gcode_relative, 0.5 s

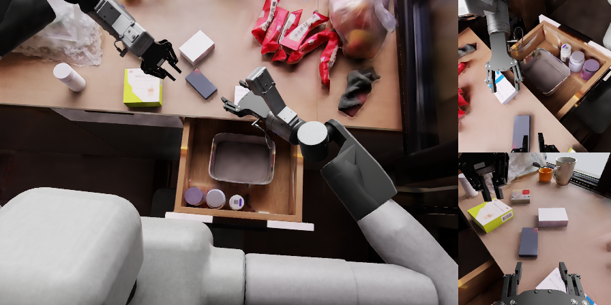R 418 -153 81, 58 67 -46, 75 -66 -2, 59. L 433 -2 142, -22 -57 -79, -75 62 -24, 15. Camera 108 -161 759, 22 2 -98, 7 -100 0

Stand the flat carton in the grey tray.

T1 G91 G1 X17.7 Y44.2 Z-15.1 A-0.2 B-0.4 C0.3 S58.5
T2 G91 G1 X-0.3 Y-0.7 Z0.5 A-0.3 B0.1 C0.0 S14.0
